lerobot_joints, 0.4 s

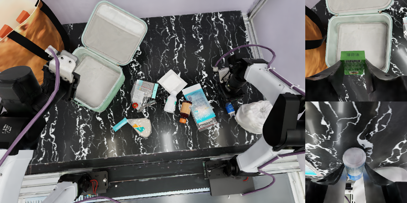R joints -6 116 74 -58 3 -19, 279 -354 17, -17 -3 -99, 23 -97 -1, 28. L joints -8 73 69 -32 9 27, 366 250 260, 78 -25 -58, -49 -82 -30, 34. Camera 146 3 768, 22 -2 -97, -9 -100 0
{"right_j1.pos": -6.1, "right_j2.pos": 115.8, "right_j3.pos": 73.8, "right_j4.pos": -58.1, "right_j5.pos": 3.2, "right_j6.pos": -19.2, "right_grip.pos": 32, "left_j1.pos": -8.1, "left_j2.pos": 72.6, "left_j3.pos": 69.1, "left_j4.pos": -32.4, "left_j5.pos": 8.8, "left_j6.pos": 27.1, "left_grip.pos": 40}

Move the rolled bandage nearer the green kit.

{"right_j1.pos": -6.1, "right_j2.pos": 112.5, "right_j3.pos": 78.4, "right_j4.pos": -66.3, "right_j5.pos": 3.2, "right_j6.pos": -19.2, "right_grip.pos": 0, "left_j1.pos": 2.3, "left_j2.pos": 72.1, "left_j3.pos": 67.8, "left_j4.pos": -17.6, "left_j5.pos": 15.3, "left_j6.pos": 16.8, "left_grip.pos": 0}
